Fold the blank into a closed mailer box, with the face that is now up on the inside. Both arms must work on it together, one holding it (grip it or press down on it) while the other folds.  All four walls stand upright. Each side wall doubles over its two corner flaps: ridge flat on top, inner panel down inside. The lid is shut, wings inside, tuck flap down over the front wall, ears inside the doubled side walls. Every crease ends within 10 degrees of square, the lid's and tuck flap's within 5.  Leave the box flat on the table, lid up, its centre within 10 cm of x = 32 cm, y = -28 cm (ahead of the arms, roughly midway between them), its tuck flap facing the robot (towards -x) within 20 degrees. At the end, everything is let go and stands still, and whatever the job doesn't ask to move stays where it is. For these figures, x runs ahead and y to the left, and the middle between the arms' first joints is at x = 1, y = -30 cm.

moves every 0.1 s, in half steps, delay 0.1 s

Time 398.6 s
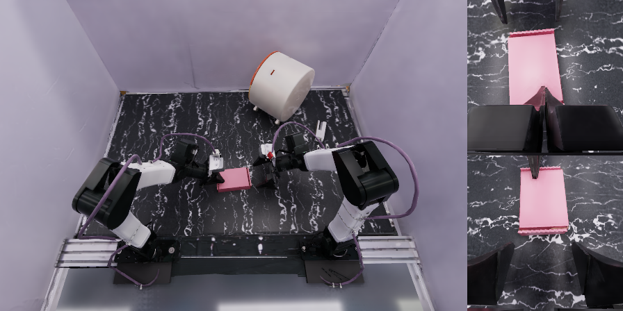C560 R518705347407538495494499600092 L489704340588547502502500400000

R504506495
R504506495
R504506495
R502504496
R503502498
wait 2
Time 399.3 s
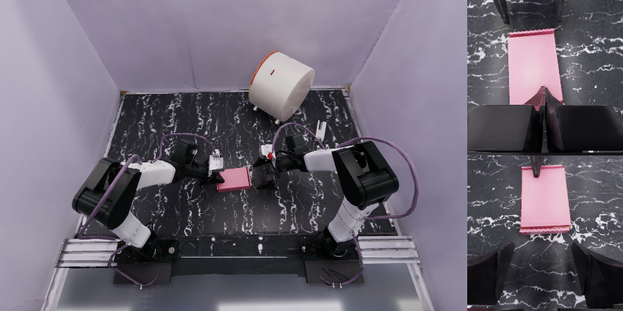C560 R518706346408538495494500600092 L489704340588547502502500400000

hold
R494504502499498498500
R487508502
R480508506502496499500
R473508511
R472506516
R470502520506502501500
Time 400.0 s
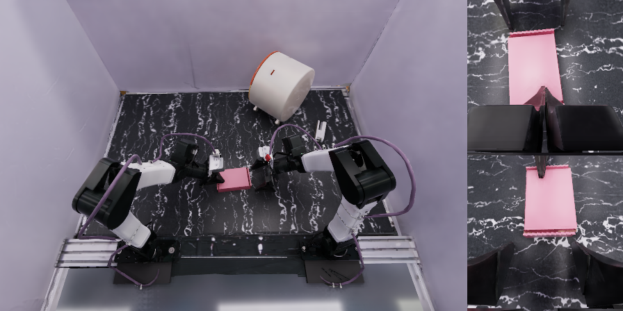C560 R516708344408538491491502600092 L489704340588547502502500400000

R469500523507502500500
R468502521507504500500
R469506518507504500500
R469506516
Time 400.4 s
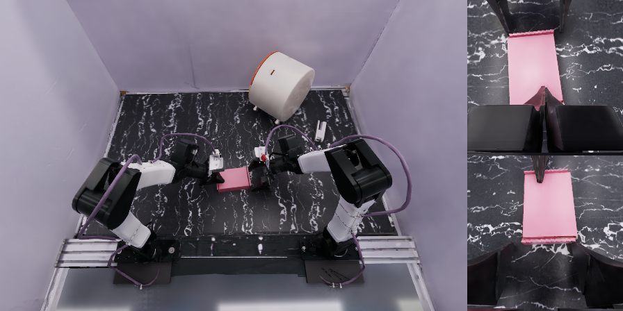C560 R512708346408538493493501600092 L489704340588547502502499400000

R472506509
R473506503
R473506499
R471508496
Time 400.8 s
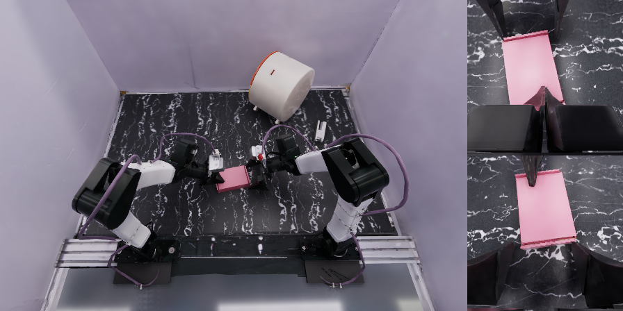C560 R510708347408539495494499600092 L489704340588547502502499400000

R471510493498496501500
R473510492
R479510490496496501500
R481506489496496501500
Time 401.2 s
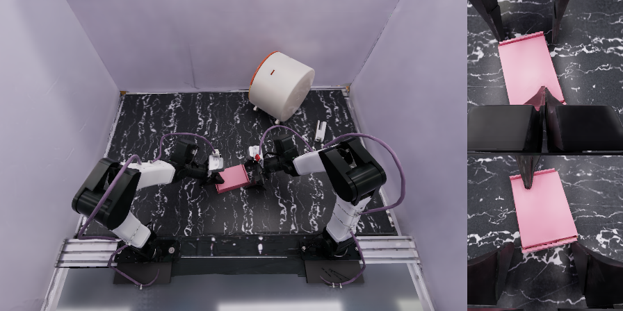C560 R508709348408539496495498600092 L489704340588547501502498400000

R482504491497496502500
R483504489497494502500
R483504489497494502500
R485502488497494502500
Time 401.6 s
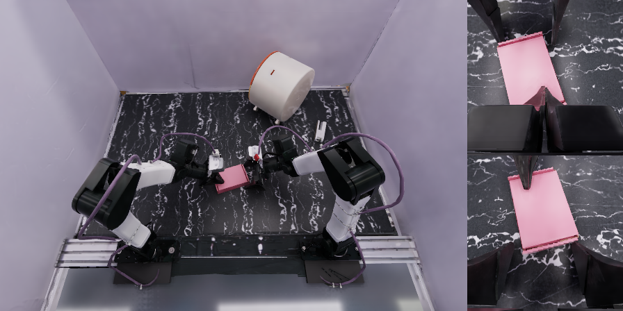C560 R508710348408539496495499600092 L489704339588547501502498400000

R487498492497496502500 L502502503
R491494494 L502502503
R493494493 L503500505
R493494493 L503500505
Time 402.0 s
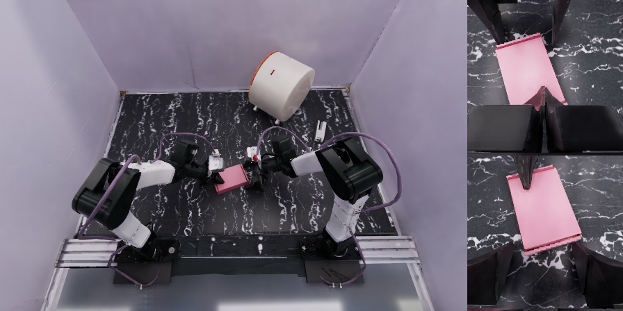C560 R507710347408540496495499600092 L489704339588547501502498400000

R505490497 L503500505
R518486498496496501500 L503500505
R521476496496496501500 L503500505
R526466492494496502500 L503500505
